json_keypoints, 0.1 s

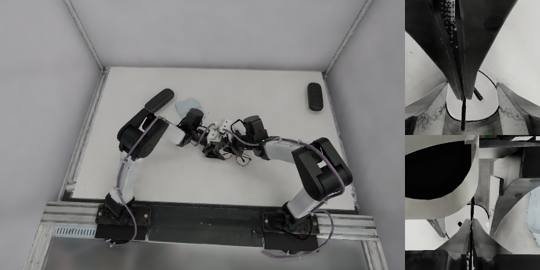R 280 -68 42, 26 76 -60, 94 -34 -1, 3. L 274 -68 18, -31 -92 -25, -95 33 -1, 50. Camera -182 -12 960, 49 4 -87, 5 -100 -2
{"right": {"points": [248.6, -159.1, 113.1, 269.4, -64.2, 41.8, 291.1, -72.0, 41.5]}, "left": {"points": [311.4, 41.4, 47.7, 240.8, -57.2, 17.6, 306.6, -79.8, 18.0]}}

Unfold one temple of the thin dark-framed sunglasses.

{"right": {"points": [248.8, -158.6, 113.2, 262.9, -60.5, 43.1, 298.1, -73.1, 42.5]}, "left": {"points": [310.4, 40.2, 42.9, 257.7, -64.2, 13.0, 282.9, -73.4, 12.6]}}
